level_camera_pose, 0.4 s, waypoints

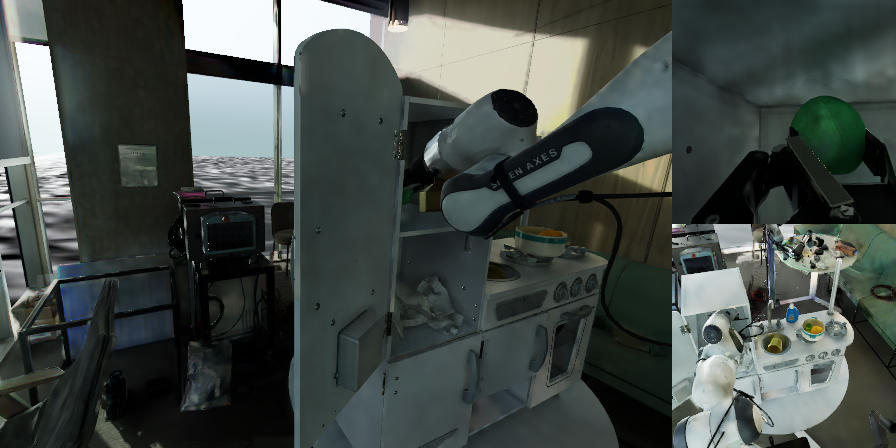R 160 87 775, -26 44 86, -96 -1 -29, 53. Camera 743, 1 22 98, 100 -3 0
R540522444474544586404499471053

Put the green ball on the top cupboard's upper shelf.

R541522446474544586404500472075
